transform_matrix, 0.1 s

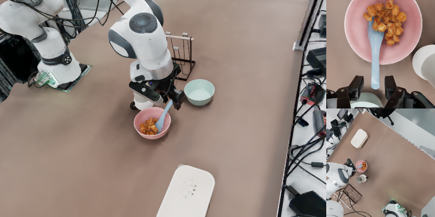R 585 -63 76, 3 18 -98, -96 26 1, 38. Camera 879 -595 741, -35 56 -75, 91 41 -12
matrix: -0.262 -0.964 0.035 0.585 -0.948 0.264 0.176 -0.063 -0.179 0.013 -0.984 0.076; gripper: 0.038

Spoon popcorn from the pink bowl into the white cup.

matrix: -0.263 -0.964 0.040 0.583 -0.949 0.266 0.171 -0.063 -0.176 0.007 -0.984 0.077
